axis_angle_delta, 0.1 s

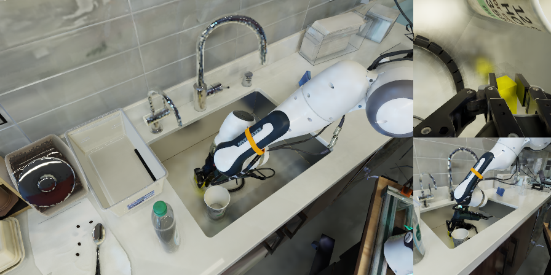R 670 78 39, 21 34 -92, 53 75 40, 28. Camera 412 491 931, 32 -54 -78, -86 -51 0

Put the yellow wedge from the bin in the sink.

position: 1.4 0.3 -1.4; rotation: -0.05 -0.77 0.63 1.6; gripper: 0.0
